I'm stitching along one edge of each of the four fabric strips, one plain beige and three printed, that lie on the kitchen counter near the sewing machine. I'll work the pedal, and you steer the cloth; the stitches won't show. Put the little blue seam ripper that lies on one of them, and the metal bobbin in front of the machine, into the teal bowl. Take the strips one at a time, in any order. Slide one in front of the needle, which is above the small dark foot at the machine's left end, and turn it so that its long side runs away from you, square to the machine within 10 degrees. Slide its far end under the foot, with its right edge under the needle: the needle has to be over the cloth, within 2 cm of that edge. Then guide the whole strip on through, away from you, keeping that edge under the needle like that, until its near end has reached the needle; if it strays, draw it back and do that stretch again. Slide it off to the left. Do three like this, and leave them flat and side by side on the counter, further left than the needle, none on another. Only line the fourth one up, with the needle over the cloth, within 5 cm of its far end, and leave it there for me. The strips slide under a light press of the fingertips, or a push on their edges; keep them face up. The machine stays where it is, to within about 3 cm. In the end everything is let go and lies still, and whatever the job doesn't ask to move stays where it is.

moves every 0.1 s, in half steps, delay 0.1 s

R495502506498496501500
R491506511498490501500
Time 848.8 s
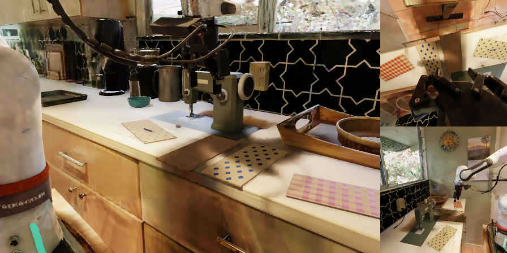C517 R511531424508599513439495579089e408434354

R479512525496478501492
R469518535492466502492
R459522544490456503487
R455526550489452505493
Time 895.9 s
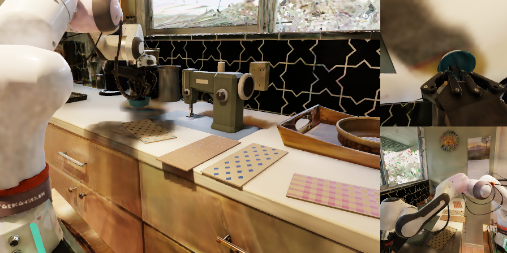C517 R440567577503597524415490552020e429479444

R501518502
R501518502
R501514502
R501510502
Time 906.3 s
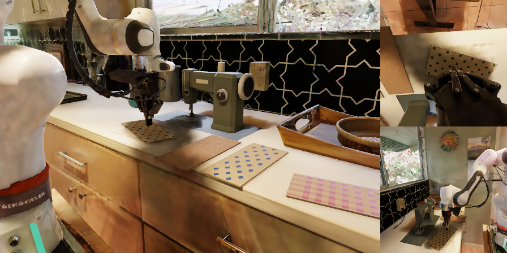C517 R466566472500600500428500569000e428433382

R502558508
R503558510
R503556510
R503544510
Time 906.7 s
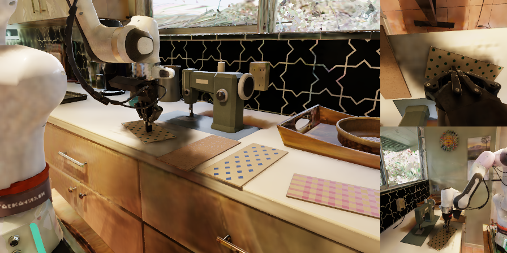C517 R466571472501600500428501569000e429434385

R503540510e514510540
R503544510
R503544510
R502542512499504502500
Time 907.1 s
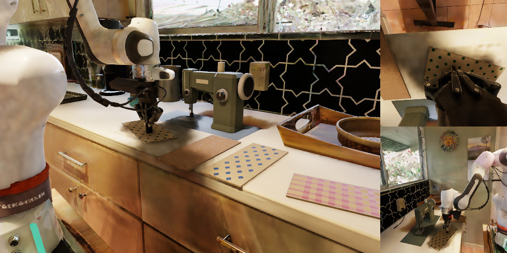C517 R466572472501600500428500569000e429434386

R499542517499510502500
R497540526499520502500
R494540533499530502500
R492540542499536502500
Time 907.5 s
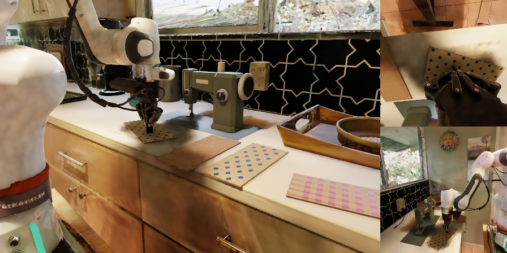C517 R467572473501600501432500573000e429434387

R488540550497540503500
R487540554497542503500
R488536556497542503500
R490538555497544503500
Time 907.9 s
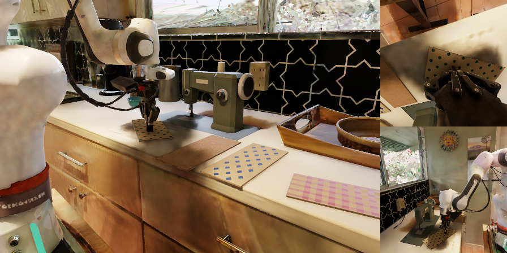C517 R466572477501600502448499586000e430435389

R489536554495544504500
R491536551495544504500
R491538547495542504500
R493538544495542504500
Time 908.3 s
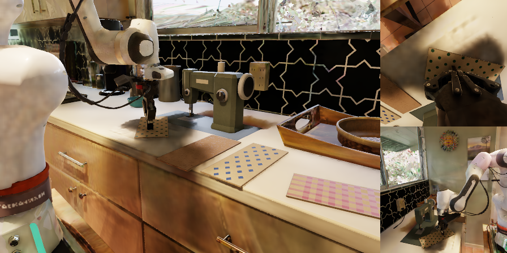C517 R465572483502600502469498595000e430436393

R494540542493544504500
R493542540493544504500
R493540540493544504500
R490540541493544504500
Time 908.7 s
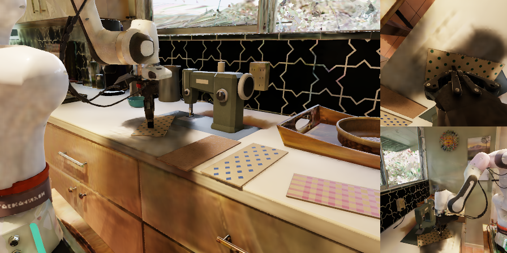C517 R465572488502600503491497600000e431437396

R486540542491544505500
R472538538491542505500
R459538531491542505500
R450542507491540505500
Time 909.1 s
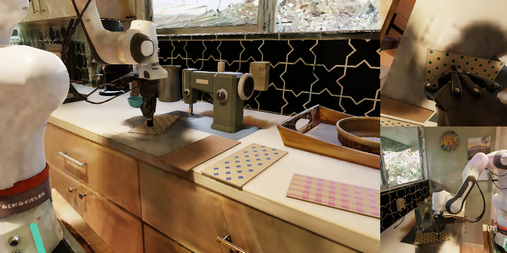C517 R463572493502600503513496599000e431438399

R444540482491538505500
R449540457491536505500
R455536441490530503500
R461536435490522503500
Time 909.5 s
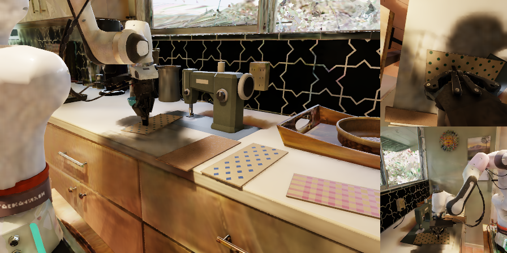C517 R459572494501600504532496595000e430438399

R467536433490518503500
R474532435491516505500
R479530438493514504500
R482532441492512502500
